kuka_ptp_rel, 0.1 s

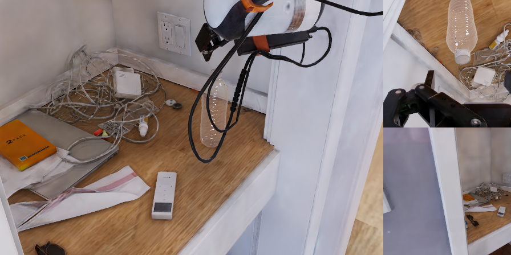R joints -15 26 -13 -103 10 159 -5, 687 -353 254, 44 -24 -86, 46 89 -1, 88. Camera 175 398 704, 51 -64 -58, -78 -63 0

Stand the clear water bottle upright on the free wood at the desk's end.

PTP_REL {A1 -0.01, A2 0.05, A3 0.00, A4 0.07, A5 0.06, A6 -0.05, A7 -0.05}
GRIP(88.0)
